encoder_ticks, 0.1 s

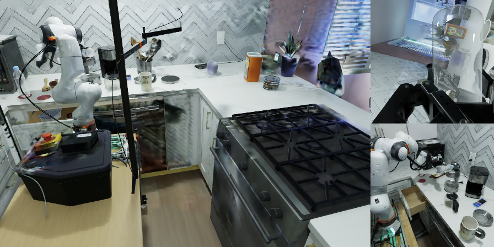R joints 3 15 30 -110 -79 55 25, 507 -12 284, -6 -100 6, -23 -5 -97, 60. Camera -1355 -348 727, 85 -16 -50, -19 -98 0
2083,2215,2390,798,1154,2677,2338,60

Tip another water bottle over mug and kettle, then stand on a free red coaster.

2069,2160,2394,752,1209,2720,2449,20
